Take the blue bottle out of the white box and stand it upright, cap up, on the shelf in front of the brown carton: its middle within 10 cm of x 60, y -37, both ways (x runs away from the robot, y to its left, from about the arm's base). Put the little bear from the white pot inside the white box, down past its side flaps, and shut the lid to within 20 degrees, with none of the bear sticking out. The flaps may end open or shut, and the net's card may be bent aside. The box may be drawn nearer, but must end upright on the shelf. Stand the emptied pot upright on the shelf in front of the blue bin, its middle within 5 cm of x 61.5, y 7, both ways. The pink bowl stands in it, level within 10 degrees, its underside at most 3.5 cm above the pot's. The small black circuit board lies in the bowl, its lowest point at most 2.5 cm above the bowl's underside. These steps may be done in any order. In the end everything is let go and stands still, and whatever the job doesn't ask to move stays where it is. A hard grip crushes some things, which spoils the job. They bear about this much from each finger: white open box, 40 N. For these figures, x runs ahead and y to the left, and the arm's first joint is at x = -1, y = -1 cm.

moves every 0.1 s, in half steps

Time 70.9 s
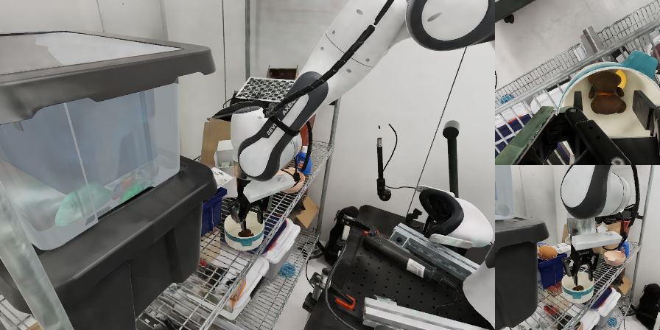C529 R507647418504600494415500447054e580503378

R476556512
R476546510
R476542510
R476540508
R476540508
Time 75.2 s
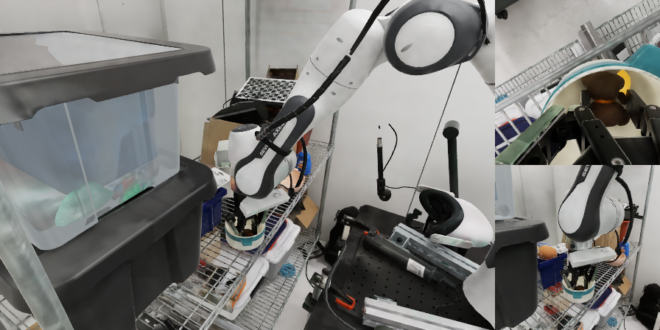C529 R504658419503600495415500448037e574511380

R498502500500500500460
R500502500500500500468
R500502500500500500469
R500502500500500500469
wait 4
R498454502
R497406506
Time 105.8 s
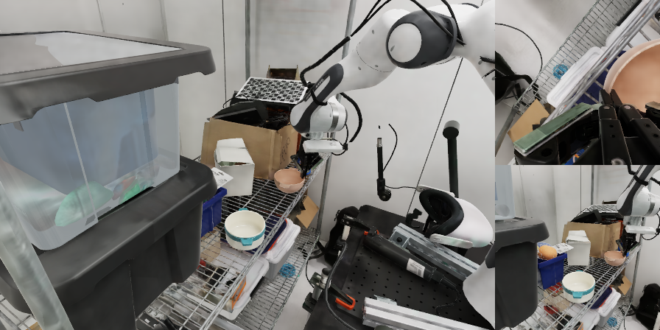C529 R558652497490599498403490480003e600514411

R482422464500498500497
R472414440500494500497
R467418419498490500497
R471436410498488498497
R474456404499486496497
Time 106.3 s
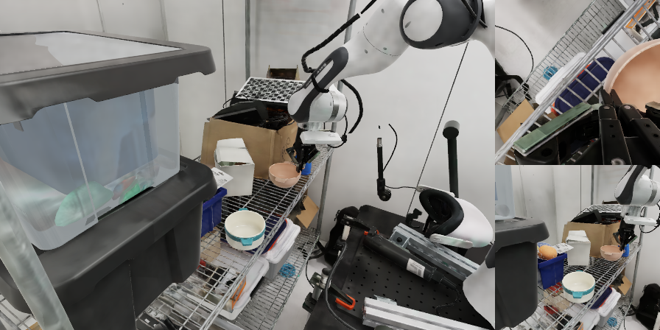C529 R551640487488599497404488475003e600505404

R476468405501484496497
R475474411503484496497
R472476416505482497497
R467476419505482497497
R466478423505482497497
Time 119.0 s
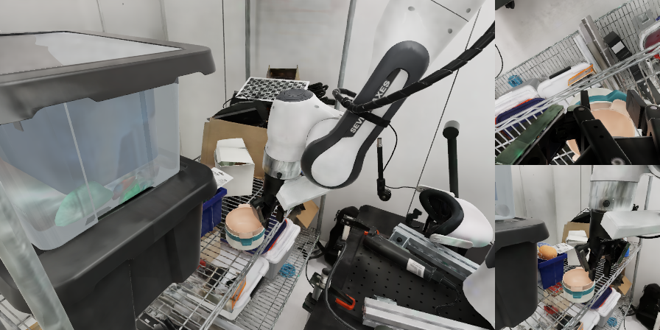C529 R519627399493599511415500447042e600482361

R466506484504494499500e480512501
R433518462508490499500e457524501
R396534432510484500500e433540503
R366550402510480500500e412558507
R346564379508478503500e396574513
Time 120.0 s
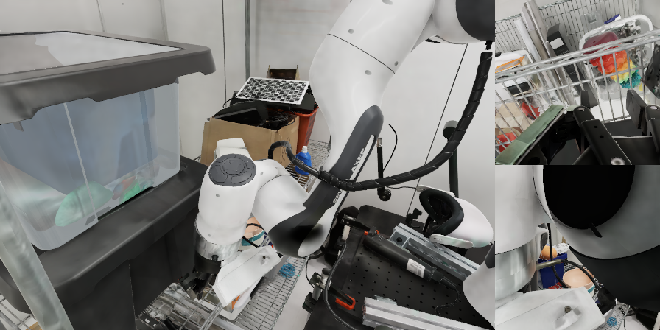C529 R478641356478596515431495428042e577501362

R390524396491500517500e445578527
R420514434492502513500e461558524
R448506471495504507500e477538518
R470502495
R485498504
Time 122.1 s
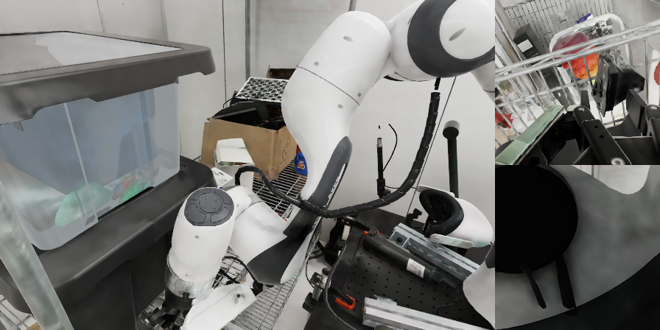C529 R466649344473596511431489429042e568513366

R487528492
R487522496
R488520496
R488520496
R488520496
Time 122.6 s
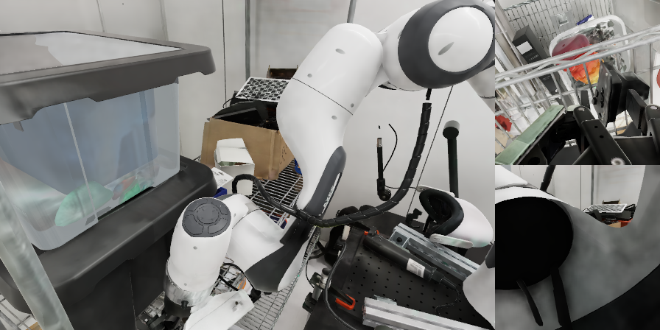C529 R466653344473596511431489429042e566517365

R488520496
R490516496
R490510496
R490504496
R490500496
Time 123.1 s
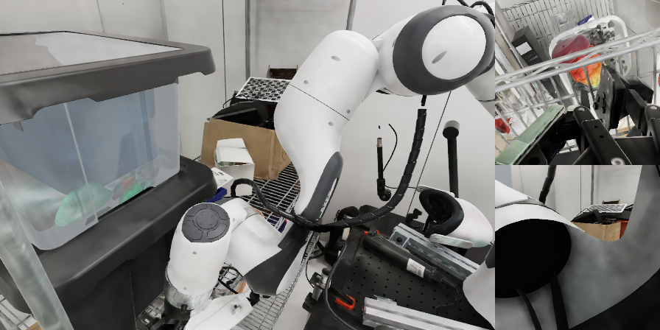C529 R465655344473596511431489429042e565519365

R493500495
R495500495
R497502495
hold
hold
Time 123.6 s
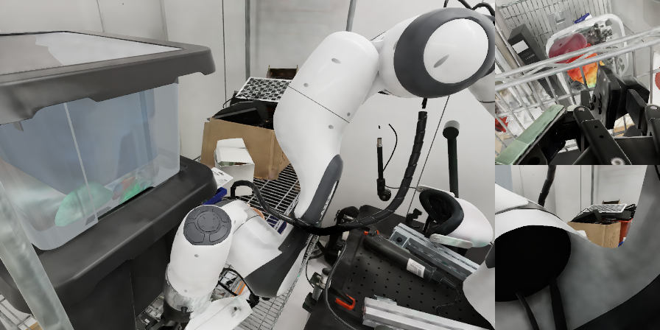C529 R464655343472595511431488428042e565519364

hold
hold
hold
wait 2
R502498500500500498460
R502498500500500498460
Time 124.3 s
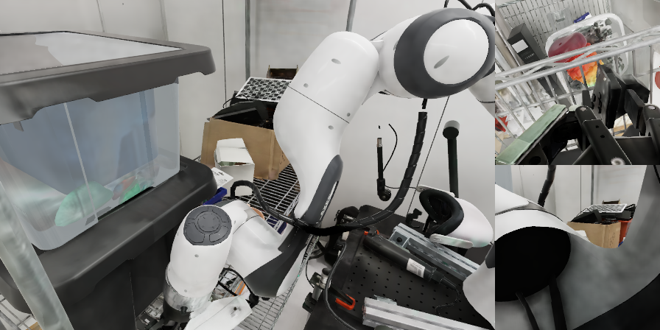C529 R464655344471595511431488428034e565519364

R502498500500500498461
R502498500500500498471
R502498500500500498482
R502500500500500498485
R502500500500500498485
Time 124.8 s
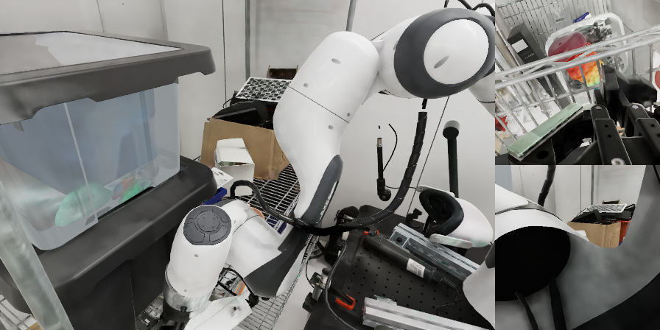C529 R464655344471595511431488428015e565519364

R502500500500500498485
hold
hold
hold
hold
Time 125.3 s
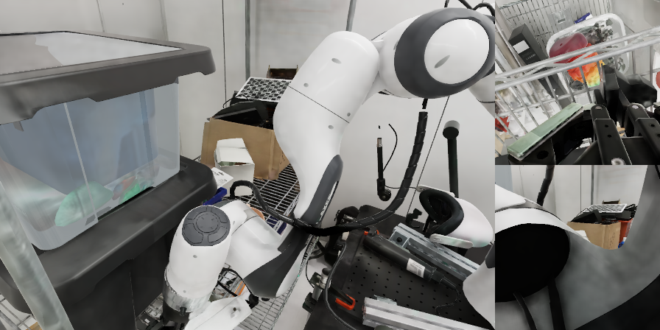C529 R464655344472595512431488429015e565518364

R516460513
R530420525
R549412549500500498490
R566416568503502496490
R579432574505502495490
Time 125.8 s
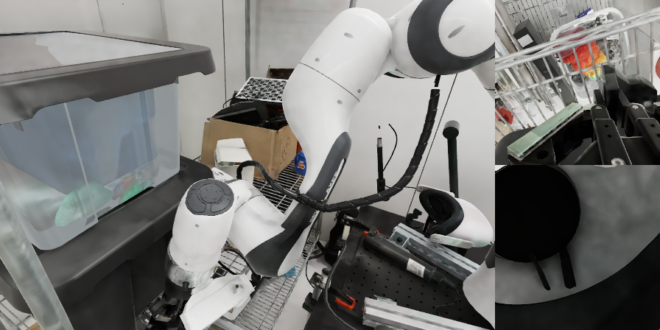C529 R466645350472595512430488429015e570511367

R586450577505502495490
R587460575503502494490
R585464573503502494490
R579464572
R575464573503502496490
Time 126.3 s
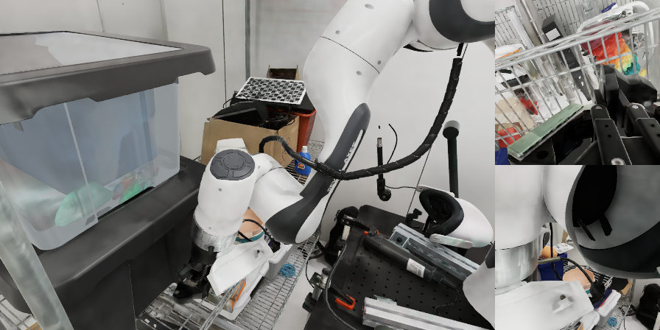C529 R477640366476596516428493431015e578502372

R573464571
R569466572
R567468574500500500490
R564470576
R560472577
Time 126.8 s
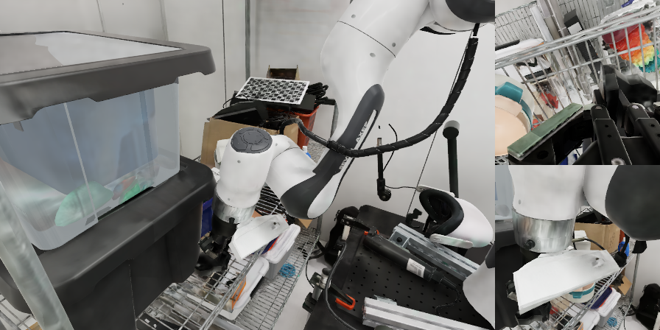C529 R487636382478596518427496432015e585496376

R558474577498500502490
R556474576
R552476578
R550478577
R546480577
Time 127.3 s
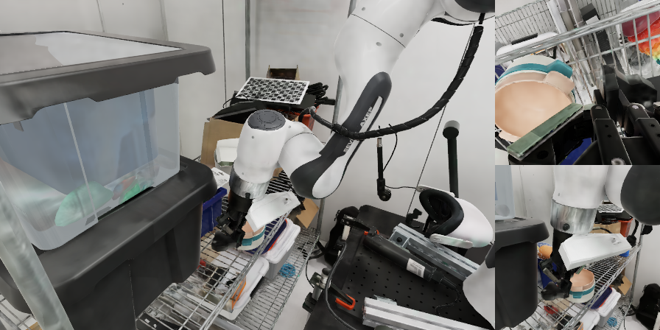C529 R495634399479596518426497432015e592494381

R546482577
R544482578
R541482572
R530482550
R526484539
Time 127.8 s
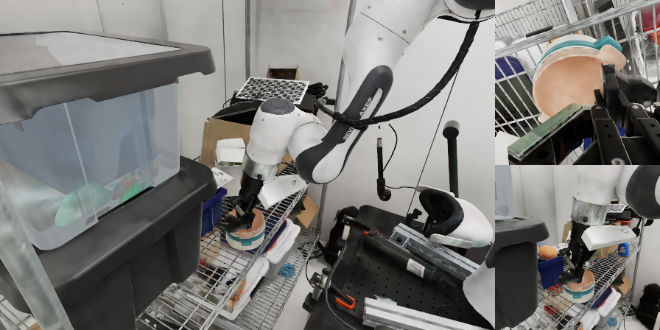C529 R502633414480596517426497432015e597493387

R521484530
R520484528
R520486526
R516486523
R515486517
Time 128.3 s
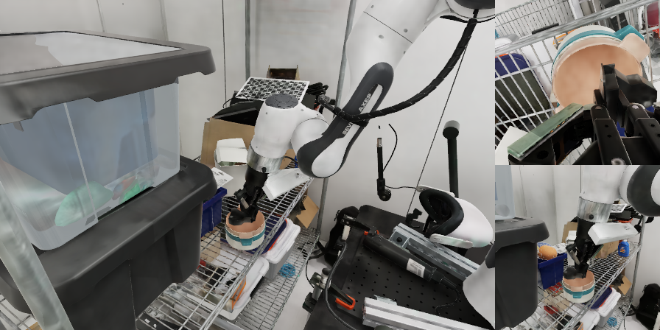C529 R504632421480596517427496432015e599493389

R512486514
R510488512
R510488512
R510488512
R507488507
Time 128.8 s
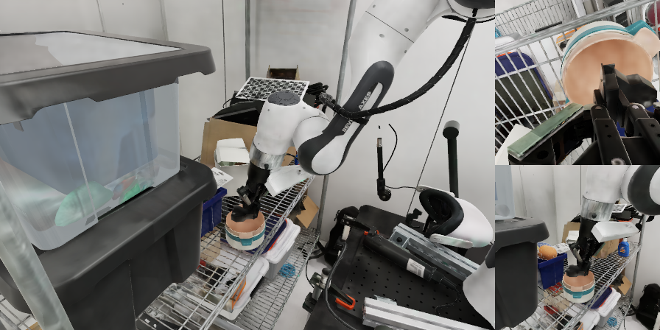C529 R506632424480596517427496432015e600493390

R506488503
R502488498
R503488496
R503490496
R503490496
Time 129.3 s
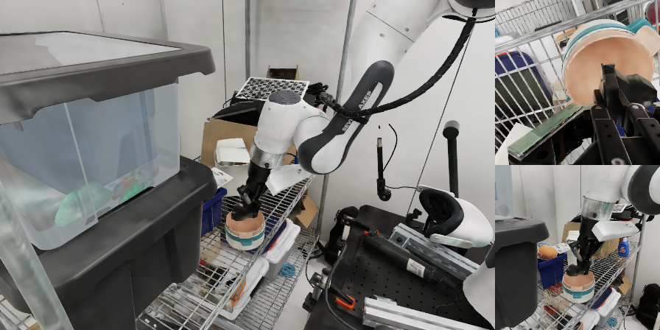C529 R506631424479596517427496432015e601493390

R505490497
R507492497
R507494497
R504496499
hold
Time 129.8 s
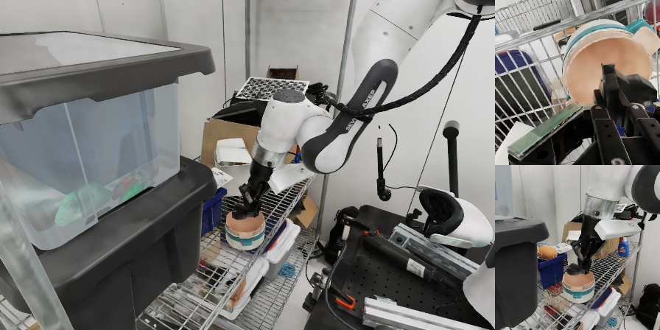C529 R507630424478596517427495432015e601492390

hold
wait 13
R496528501
R494546501
R494562501502500498490
R489554502
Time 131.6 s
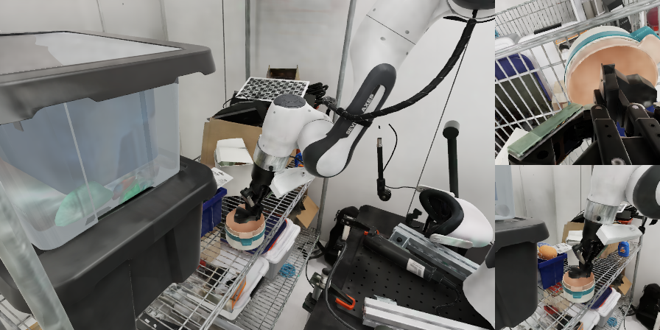C529 R508634424479596516428495431015e600494391

R483550503
R481542503
R483538505
R485530506
R485528506
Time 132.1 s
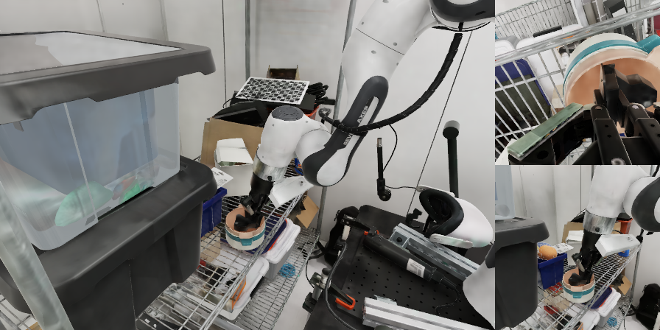C529 R508641423479596516428496431015e596497392

R487526506
R487526506
R487528504
R487528504
R487524504
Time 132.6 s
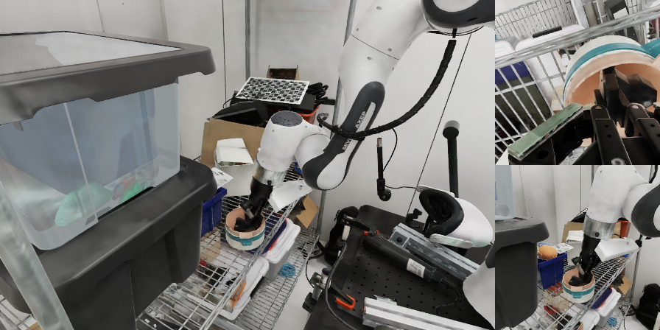C529 R507644423479596516428496431015e594499393

R487518504
R487512504
R487510504
R489508502
R490508500
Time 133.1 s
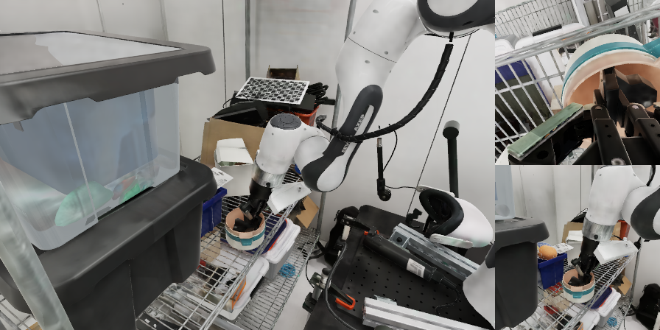C529 R507645424479596517428496431015e593500393

R494506501
R496504501
hold
hold
hold
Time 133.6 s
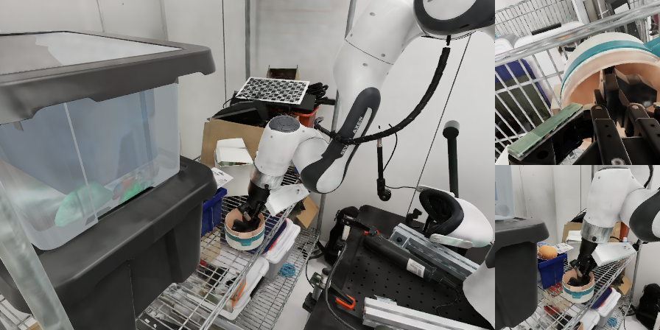C529 R506646424478596518427496432015e592501393

R502498498500500500519
R502498498500500500519
R502498498500500500519
R502498498500500500510
hold
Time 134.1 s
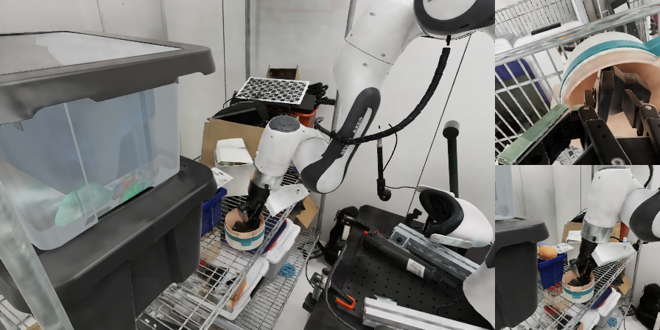C529 R505646424478596518427496432034e592501393

hold
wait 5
R514454488
R524410476
R546378453
R571360437
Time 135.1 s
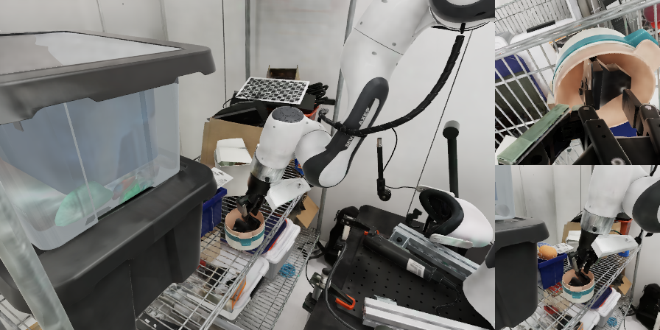C529 R505637420475595517427493432034e596496390

R573394449501498494500
R566434467501498492500
R551470486501498492500
R535490496499498492500
R522498500499498494500
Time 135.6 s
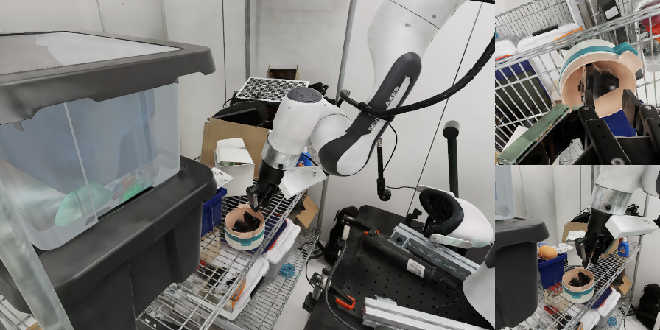C529 R512626415476595518426494433034e605486382

R516498501499498494500
R512494502
R508494501
R504494501
R502496500
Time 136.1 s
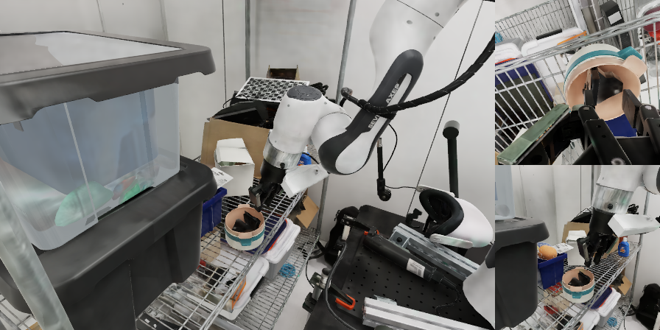C529 R514626415478596517427496432034e606486382

hold
hold
hold
hold
hold
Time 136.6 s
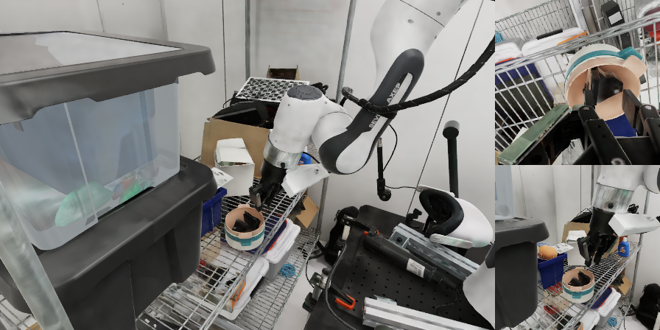C529 R514626415478596518427496432034e606485382

hold
hold
hold
hold
hold
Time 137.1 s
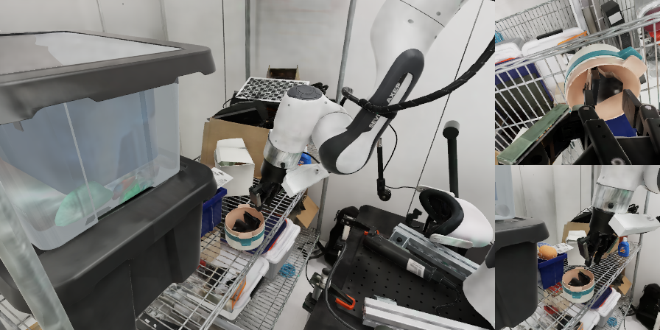C529 R514626415478596518427496432034e606485382

hold
hold
hold
hold
hold
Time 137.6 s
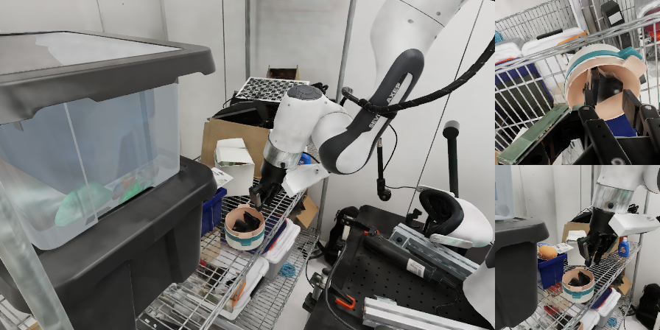C529 R514626415478596518427496432034e606485382

done
